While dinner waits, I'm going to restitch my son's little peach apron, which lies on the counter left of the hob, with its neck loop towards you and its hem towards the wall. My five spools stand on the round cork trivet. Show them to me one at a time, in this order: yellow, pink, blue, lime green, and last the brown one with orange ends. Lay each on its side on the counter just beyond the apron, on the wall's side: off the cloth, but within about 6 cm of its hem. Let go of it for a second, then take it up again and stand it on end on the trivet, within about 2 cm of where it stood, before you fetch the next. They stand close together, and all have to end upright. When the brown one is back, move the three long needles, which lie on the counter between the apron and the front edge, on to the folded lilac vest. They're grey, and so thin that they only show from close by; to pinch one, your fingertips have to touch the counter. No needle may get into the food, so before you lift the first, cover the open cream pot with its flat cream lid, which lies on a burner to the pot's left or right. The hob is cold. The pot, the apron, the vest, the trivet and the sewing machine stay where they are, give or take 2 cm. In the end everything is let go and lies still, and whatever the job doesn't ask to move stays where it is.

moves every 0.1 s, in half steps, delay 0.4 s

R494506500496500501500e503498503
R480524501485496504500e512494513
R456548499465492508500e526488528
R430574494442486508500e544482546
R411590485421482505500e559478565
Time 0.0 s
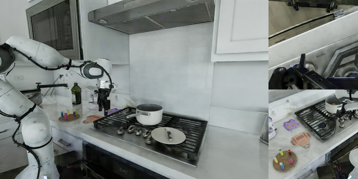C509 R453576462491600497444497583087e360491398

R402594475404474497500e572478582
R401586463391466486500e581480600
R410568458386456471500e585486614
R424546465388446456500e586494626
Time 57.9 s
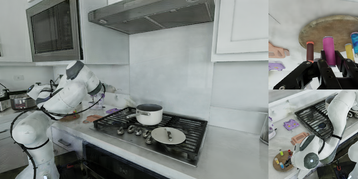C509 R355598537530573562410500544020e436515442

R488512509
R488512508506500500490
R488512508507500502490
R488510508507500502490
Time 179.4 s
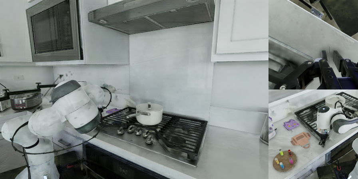C509 R411614493500600499400500508016e449537379

R494510510
R496508507
R497506505
R499506502
R500506500
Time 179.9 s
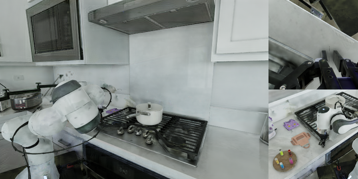C509 R411614493500600500400500508016e449537379

R500506500
R499506498
R499506498
R499506498
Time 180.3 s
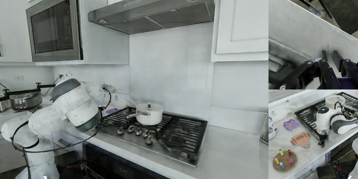C509 R411614494501600500400501510016e449536380

R499506498
R499506498
R499506498
R499506498498500501484
R499506498498500501484
R499506496498500501487
R498502494
R498502494
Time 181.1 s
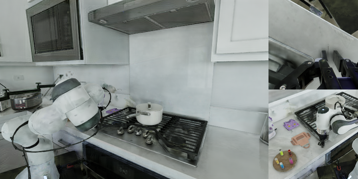C509 R411614494501600501400501510013e449535380

R498502494
R498502494
R498502494
R498502494
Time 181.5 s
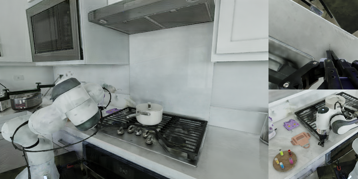C509 R411614494501600501400501510001e449535381

R498502494
R498502494
R497492497
R498482499
R502462514499502502499
R508442529499504502499
R519432553498506501499
R531430568496506501499
R535436569496506499499
R541446574494506500499
R543456575492506500499
R545464575492506502499
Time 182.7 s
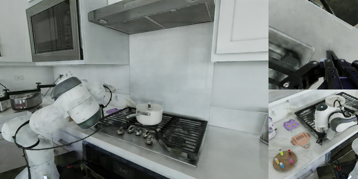C509 R412609501500600503401500512001e450533385

R548468576492504502499e510488582
R548470578493504504499e510492582
R550474576493504504499
R552478577493502504499
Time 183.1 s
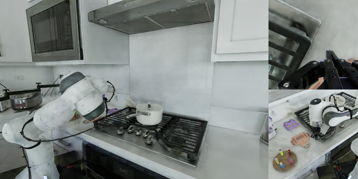C509 R418604513502600503401501515001e451529396

R556480576492502502499
R555482574492500502499
R555486574492500502499
R557488574490500503499
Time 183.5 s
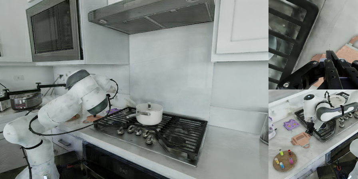C509 R424601526501600503402500519001e452528407

R557492572490500503499
R557494574490500503499
R555498574490500503499
R554502570490500503499
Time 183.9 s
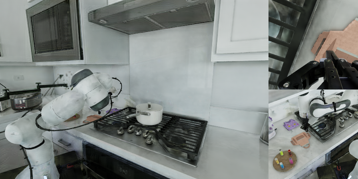C509 R431600539501600504402500521001e452527418

R554506570488500503499
R556512568488498503499
R554516568488498503499
R553524566488500503499
